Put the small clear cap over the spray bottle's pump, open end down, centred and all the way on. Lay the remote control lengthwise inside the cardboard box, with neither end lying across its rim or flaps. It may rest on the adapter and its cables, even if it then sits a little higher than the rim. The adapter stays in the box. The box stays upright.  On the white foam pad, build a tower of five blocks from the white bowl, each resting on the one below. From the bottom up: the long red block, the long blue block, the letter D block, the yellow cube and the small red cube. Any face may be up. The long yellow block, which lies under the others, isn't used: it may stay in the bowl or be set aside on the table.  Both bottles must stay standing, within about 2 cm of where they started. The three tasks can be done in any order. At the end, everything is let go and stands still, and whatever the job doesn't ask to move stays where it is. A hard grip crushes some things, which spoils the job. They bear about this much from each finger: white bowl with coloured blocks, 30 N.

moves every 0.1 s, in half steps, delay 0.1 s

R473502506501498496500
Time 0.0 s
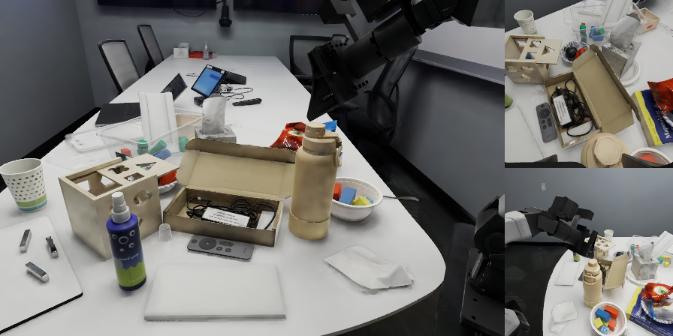C526 R534540400435561545557499582074

R447506513503496494500
R403526512506496489465
R371554505507496483465
R365584496506502489478
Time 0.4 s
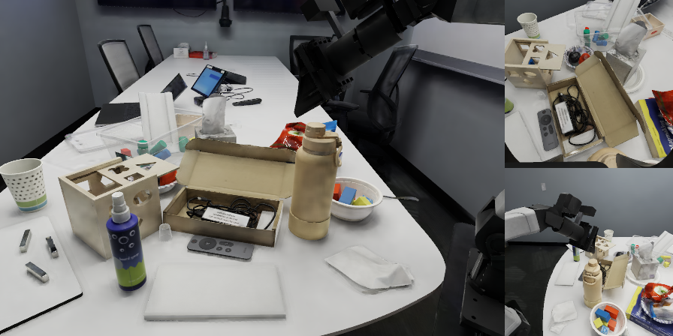C526 R524540401434561544554497584050

R371598497505508497500
R383602497503514507506
R383608497502516511500
R382618489498514512500
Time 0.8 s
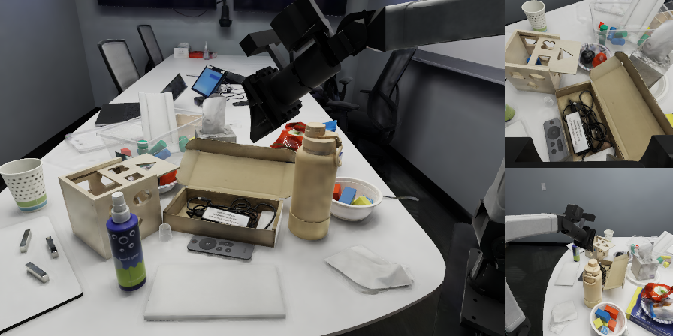C526 R503554399436563544552494585039

R383622485496512512500
R384622481496508512500
R384620481496506512500
R382612480498504510500
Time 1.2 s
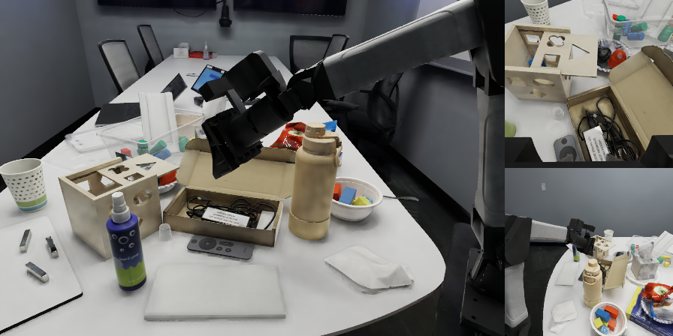C526 R485574396435562544554497584039

R378602480498502510500
R393586482500500510500
R411580485501498508500
R443568490
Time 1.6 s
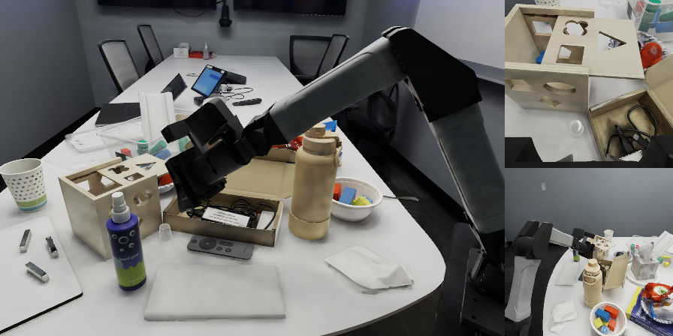C526 R468590392433561542553499585039

R462558496
R481540495
R488526496
R495520495
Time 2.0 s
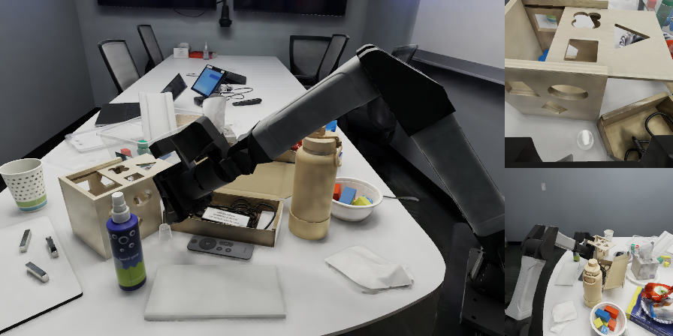C526 R462597392431560542552500585039

R497520493
R499524494
R501526494
R501526494
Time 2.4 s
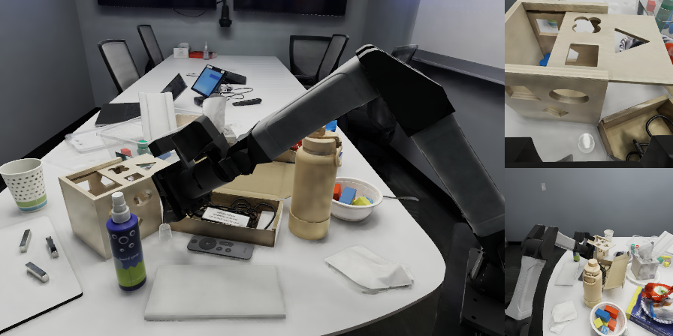C526 R462596392431559542552501585039

R503520494
R502510498
hold
hold
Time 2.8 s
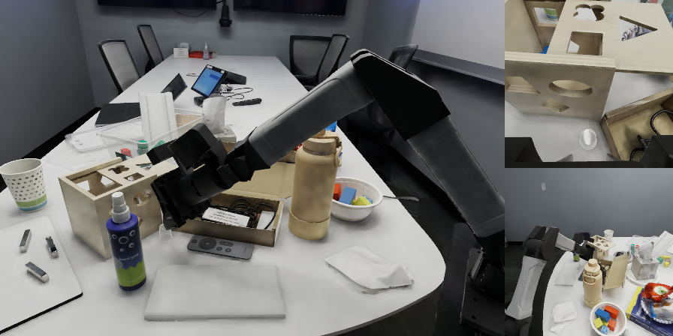C526 R462599391432560542553500585039

hold
R487508504
R475518506
R477522506
R489526502
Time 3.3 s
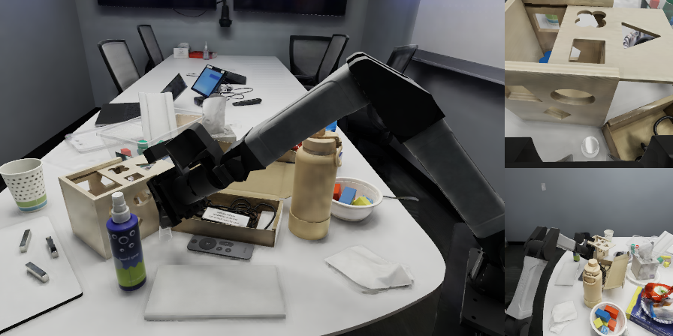C526 R459599392431558543553500585039

R495532505499500494500
R488534508
R486538512
R490544512
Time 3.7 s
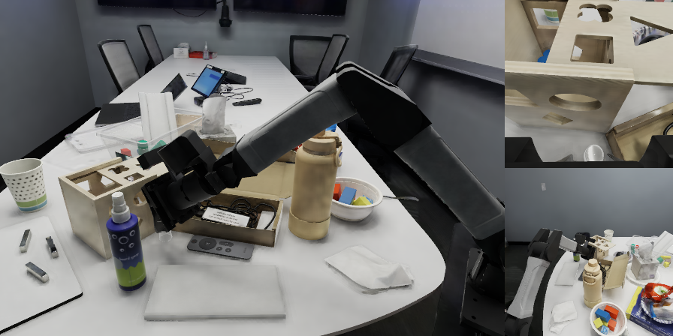C526 R456603393431559543553500585039

R496542513
R498534514
R500520510
R499508508
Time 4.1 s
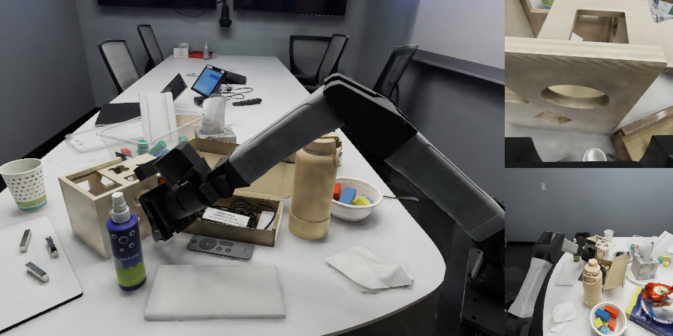C526 R454609393433560542553500585039

R499502506
R499500508
R501502508
R501502508
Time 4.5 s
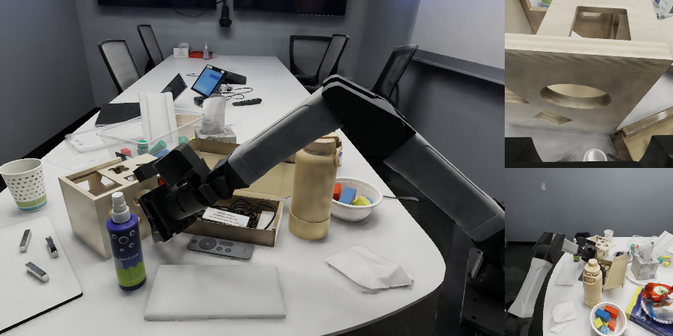C526 R454609393432560542553500585039

R501504506
R501504504
R501504504
hold
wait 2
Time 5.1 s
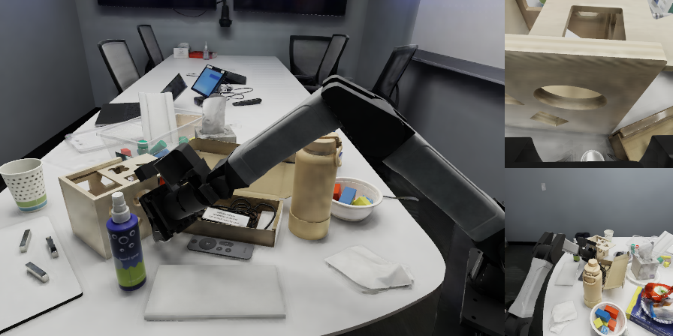C526 R454610394433560543553500585039

hold
hold
R500500498500498500495
R500500498500498500495
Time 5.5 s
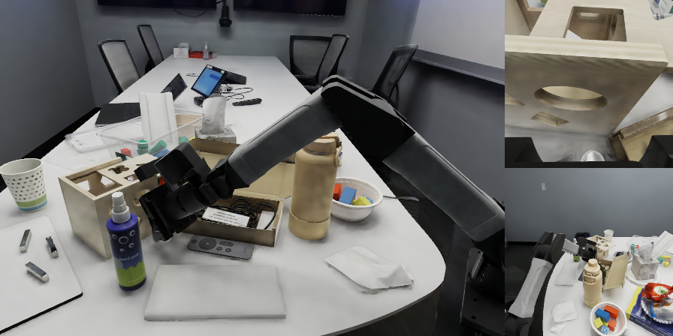C526 R454610394432560542553500585038

R502502498500500500490
R502502500500500500490
R502502500500500498495
R504502501500500498490
